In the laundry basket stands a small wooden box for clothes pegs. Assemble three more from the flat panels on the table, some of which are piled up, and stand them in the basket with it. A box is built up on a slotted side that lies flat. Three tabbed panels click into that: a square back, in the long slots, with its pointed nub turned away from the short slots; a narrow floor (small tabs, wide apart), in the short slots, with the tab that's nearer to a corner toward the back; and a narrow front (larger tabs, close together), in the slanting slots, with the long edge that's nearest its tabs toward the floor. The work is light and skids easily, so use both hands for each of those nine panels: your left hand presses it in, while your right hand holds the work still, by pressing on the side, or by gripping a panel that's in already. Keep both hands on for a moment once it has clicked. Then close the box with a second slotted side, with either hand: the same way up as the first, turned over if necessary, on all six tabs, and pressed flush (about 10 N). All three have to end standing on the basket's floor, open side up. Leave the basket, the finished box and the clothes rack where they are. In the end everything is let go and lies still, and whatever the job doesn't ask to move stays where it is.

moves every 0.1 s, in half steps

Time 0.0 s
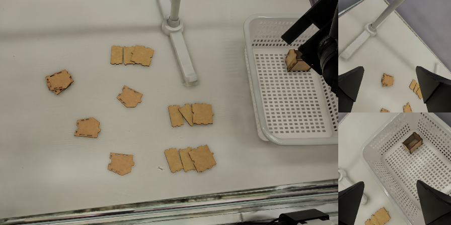C568 R583619335539554575578523442086 L419609315454539580562450560086

R493508491492498499487 L508508497496504502460
R488516485486496496487 L515518494492508503460
R464526476474490495490 L535538490485518504460
R441530473466484494500 L556556486479528508474
R424524473462480494500 L570572484475538509479
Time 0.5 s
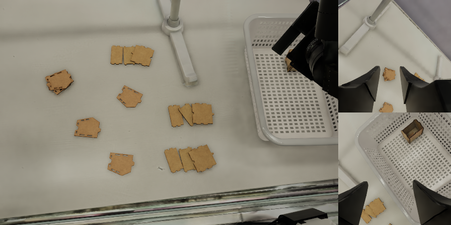C568 R577624332535563570583514446074 L425613315460543581567454558028

R422520475462480494500 L574578482473540511490
R438514475468484494500 L562564483477536509500
R436514475468484496500 L564562483479536508500
R432516476468482498500 L566562483479538508500
R434512480472482501500 L562562485481536508500
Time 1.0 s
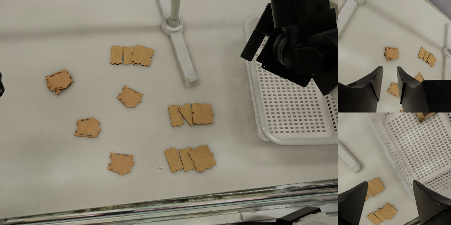C568 R563627329528575560590501457074 L437625311476553582580464547023

R432522482470480501500 L566564483481538508500
R436528483470478503500 L568564484483538508500
R441526485472480503500 L566558485485536506500
R447540488472478503500 L570560488485538506500
R453548487470476503500 L571558492485540504500
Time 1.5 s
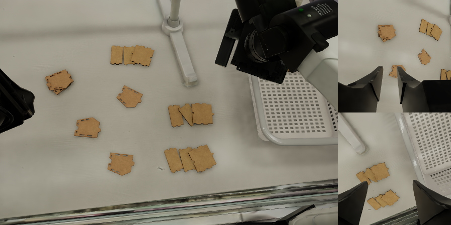C568 R552634328521585548595495469074 L448636306491562578590471533023

R459548487472476503500 L567550493490538501500
R461556488469474505500 L571552494490540501500
R461562488467474506500 L573552492492540499500
R465552488471476505500 L567544493494536499500
R465562488467476506500 L557538494496532500500
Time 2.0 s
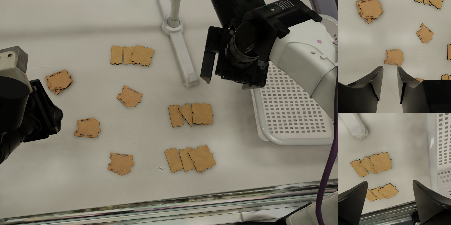C568 R547647325514594532598491483074 L459648303506571571596476516023

R465566488465474508500 L547534495496528500500
R469552490471478509500 L536526498498522500500
R469558492469480509500 L528520499500516500500
R470556497471480511500 L520510500502512500500
R472548501475484509500 L514504502504508498500
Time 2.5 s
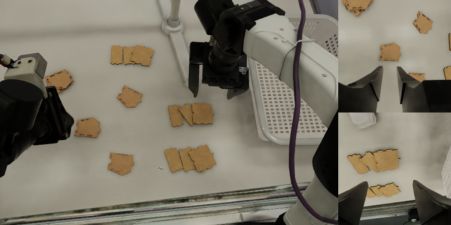C568 R541660324507599514600493497074 L463652302512573567597477508023

R478548500479486508500 L512502503504506498500
R486540502485492506500 L510502503502506498500
R489532507491494507500 L510502503502506500500
R491528509493496505500 L510502503504506500500
R493520509496496504500 L508500503
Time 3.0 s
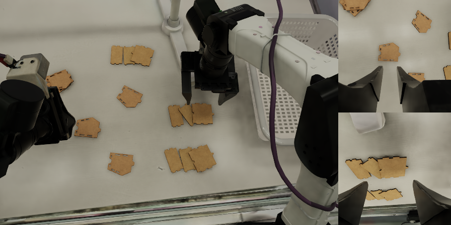C568 R539668323505600505600495503074 L464653302513573567597477507023

R497518506 L506500503
R500514504496500502500
R502514502
R504518498
R504520496494500499500
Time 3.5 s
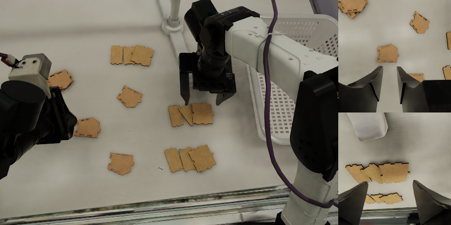C568 R538671324504600505600496503074 L464653302514572568597476505023

R507518493494500499500
R509518489492500497500
R509514489492500497500
R509510491494502499500
R509508491494502499500
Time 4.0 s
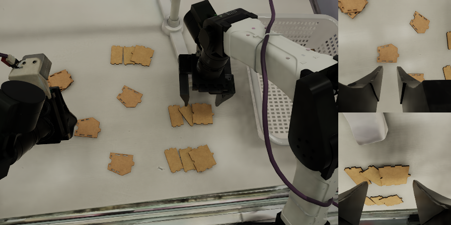C568 R538672324504600504600495504074 L464653302514572568597477505023

R509506491494502499500
R507506493494500499500
R507504493
R505504492
R503502494
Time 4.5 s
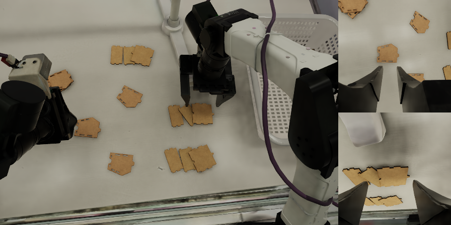C568 R538673324504600503600496503074 L464653302514572568597477505023

R503502494
R502500496
R502500496
R502500496
hold
hold
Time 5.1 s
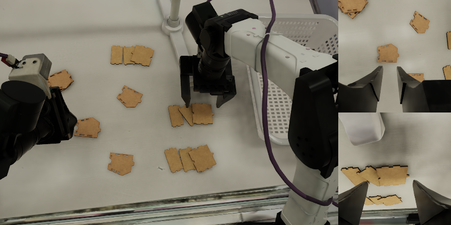C568 R539673323504600502600496504074 L464653302514572568597477505023

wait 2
R496504502500500504500
R493506505501500508500
R495516506499502512500
R499524508500502514500
R501530508501502512500
R501532510501502508500
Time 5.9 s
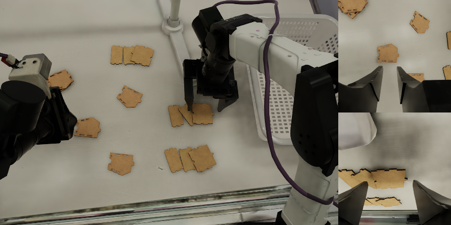C568 R541677322500600498600500502074 L464653302514572568597477505023

R495524511503500506500
R493518511504500504500
R493510509504500504500
R493508509
R493510509504500504491
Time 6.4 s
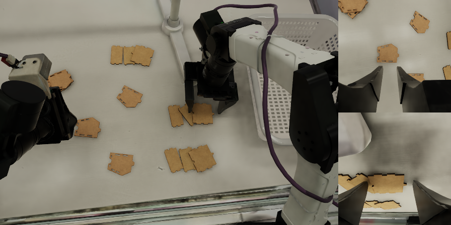C568 R541679322500600497600500502073 L464653302514572568597477505023

R493510509504500504491
R491510509504500504489
R487508509504498504495
R487508509506498505494
R487508509506500505500
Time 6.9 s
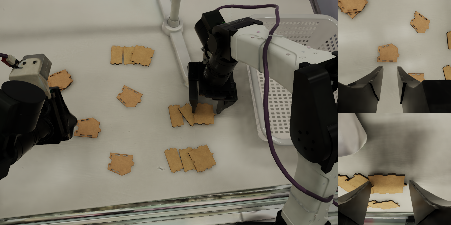C568 R542679322500600496600500501061 L464653302514572568597477505023

R489510509506500505494
R487510511506500505495
R487510509506500505493 L503494506503490494522
R487510511506500505494 L509488513508480487522
R487510509506500505486 L524482515515470477516
